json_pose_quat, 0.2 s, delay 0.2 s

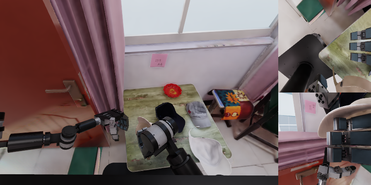R 384 -59 413, 95 30 5, 18 -68 71, 0, tips -113 -76 121, -90 -85 107, -57 -91 105, -34 -107 98. L 391 134 280, -60 -4 -80, 80 -1 -60, 97, tips -111 47 142, -145 156 134, -120 178 136, -95 198 128. Base. Camera 43 -2 1077, 66 1 -75, 1 -100 0
{"right": {"position": [0.384, -0.059, 0.413], "rotation": [0.176, 0.588, 0.360, 0.703], "gripper": 0.000, "thumb": [-0.113, -0.076, 0.121], "index": [-0.090, -0.085, 0.107], "middle": [-0.057, -0.091, 0.105], "ring": [-0.034, -0.107, 0.098]}, "left": {"position": [0.391, 0.134, 0.280], "rotation": [0.207, -0.671, -0.671, 0.240], "gripper": 0.097, "thumb": [-0.111, 0.047, 0.142], "index": [-0.145, 0.156, 0.134], "middle": [-0.120, 0.178, 0.136], "ring": [-0.095, 0.198, 0.128]}, "base": [0.000, 0.000, 0.000]}

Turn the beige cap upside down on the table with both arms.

{"right": {"position": [0.382, -0.061, 0.417], "rotation": [0.214, 0.620, 0.280, 0.701], "ring": [-0.034, -0.107, 0.099]}, "left": {"position": [0.405, 0.124, 0.294], "rotation": [0.173, -0.663, -0.673, 0.279], "gripper": 0.091, "thumb": [-0.111, 0.049, 0.141], "index": [-0.141, 0.152, 0.136], "middle": [-0.116, 0.173, 0.137], "ring": [-0.091, 0.193, 0.129]}}
